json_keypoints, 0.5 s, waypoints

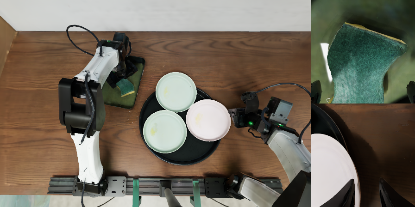R 293 -283 69, 56 27 -78, 18 -96 -20, 25. L 447 194 49, 7 5 -100, 66 -75 1, 87. Camera 63 36 789, 34 1 -94, 1 -100 0
{"right": {"points": [225.2, -314.4, 163.5, 288.6, -260.7, 74.0, 296.6, -304.3, 65.0]}, "left": {"points": [439.1, 188.4, 168.9, 482.8, 153.6, 49.9, 412.0, 234.2, 48.7]}}

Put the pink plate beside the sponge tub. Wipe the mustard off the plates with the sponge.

{"right": {"points": [216.8, -307.2, 144.3, 276.1, -251.1, 53.4, 283.6, -294.6, 42.9]}, "left": {"points": [435.3, 188.3, 150.8, 475.3, 154.4, 30.5, 406.6, 235.3, 31.7]}}
